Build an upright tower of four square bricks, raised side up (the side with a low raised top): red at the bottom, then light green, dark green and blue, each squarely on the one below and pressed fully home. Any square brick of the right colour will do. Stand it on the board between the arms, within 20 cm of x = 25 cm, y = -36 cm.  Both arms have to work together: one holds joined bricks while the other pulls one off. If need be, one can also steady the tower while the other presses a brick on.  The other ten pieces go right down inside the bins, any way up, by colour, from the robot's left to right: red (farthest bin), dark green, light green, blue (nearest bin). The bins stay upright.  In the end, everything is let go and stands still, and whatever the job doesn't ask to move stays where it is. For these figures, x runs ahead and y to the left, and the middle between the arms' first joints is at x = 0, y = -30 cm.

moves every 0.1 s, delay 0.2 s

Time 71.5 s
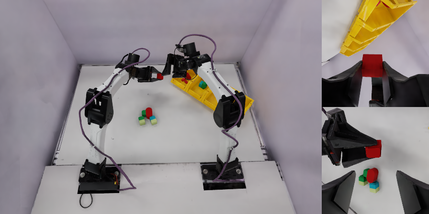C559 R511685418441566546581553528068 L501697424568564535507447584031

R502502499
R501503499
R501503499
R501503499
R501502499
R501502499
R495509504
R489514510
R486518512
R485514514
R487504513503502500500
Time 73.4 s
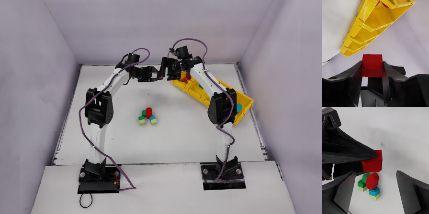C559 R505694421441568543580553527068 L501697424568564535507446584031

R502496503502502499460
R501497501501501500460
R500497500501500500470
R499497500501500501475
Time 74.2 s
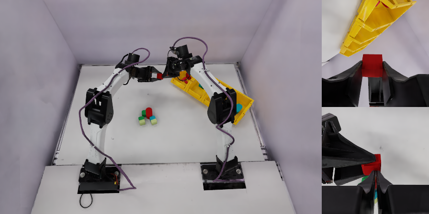C559 R505693423442567546581552526000 L501697424568564535507446584031

R500499498
R501499498
R501500497
R501500497
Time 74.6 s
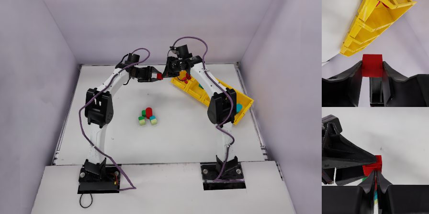C559 R505693423442567546581552527000 L501697424568564535507446584031

R501499498
R500496498
R500496499 L500498500
R500496499 L500498500
R500496499
R500496499 L501498500
R500497499 L500498500
L500498500
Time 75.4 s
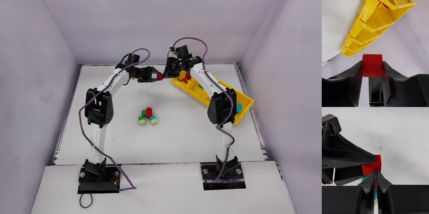C559 R505694423442567546581552526000 L501697424568564535507447584031

L500498500
hold
hold
R500501499499500500540
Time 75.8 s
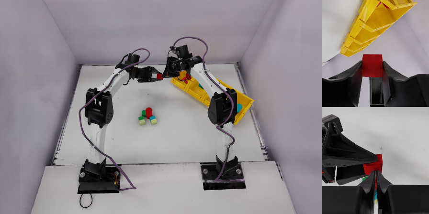C559 R505693423442567546581552527000 L501697424568564535507447584031

R500501499499500500540
R500501499499500500540
R500501499499500500530
R500501500500499500526
R500500500500499500515
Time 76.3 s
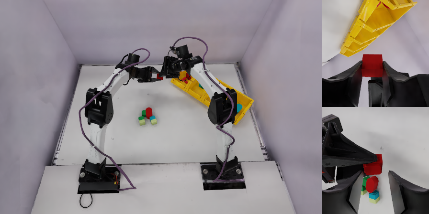C559 R505693422442567546581552526053 L501697424568564535507447584031

hold
hold
hold
R510489491
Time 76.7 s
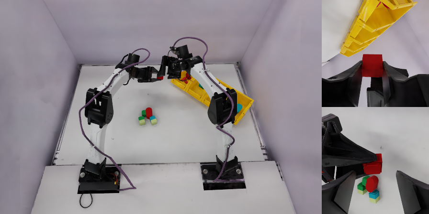C559 R505693422442567546581552526067 L501697424568564535507447584031

R521478482
R527471480
R529466482503501501500
R518483494
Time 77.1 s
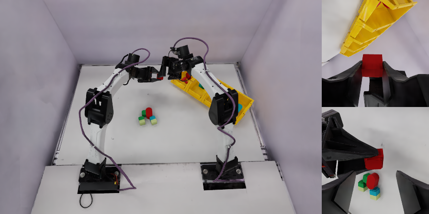C559 R507689418441568545581553527067 L501697424568564535507447584031

R506508500499500499500
R499520504497499498500
R499523505497500498500
R499523505497500498500
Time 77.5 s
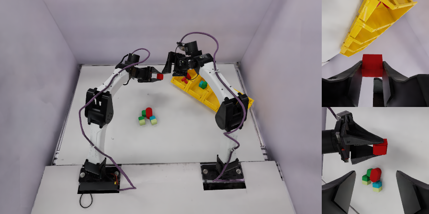C559 R512680416440564549580553528067 L501697424568564535507447584031

R499522505497500498500
R500522505497500498500
R499522505497500498500
R500521505497500498500
R500517504
R500508503
R500500502
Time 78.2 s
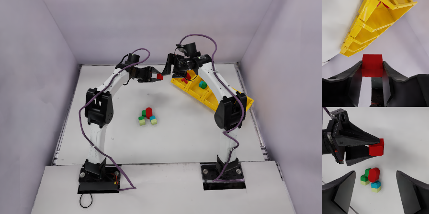C559 R511686417441567546581553526067 L501697424568564535507447584031

R500495502
R501495501
R501496501
R501496500
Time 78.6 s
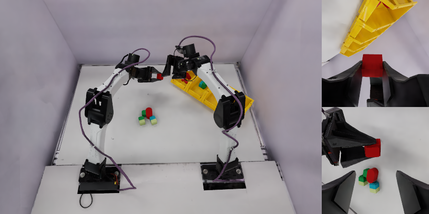C559 R511687417442567546581553526067 L501697424568564535507447584031

R501496500
R501496500
R501496500
R501496500
R501496500
R495502506
R488508511
R485512514
R482518515
R484521512498500499500
R486517511
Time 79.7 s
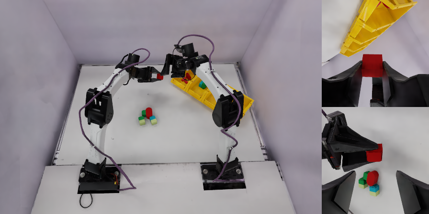C559 R509688420441566547581552528067 L501697424568564535507447584031

R490509508
R494506505
R496503503
R496503503
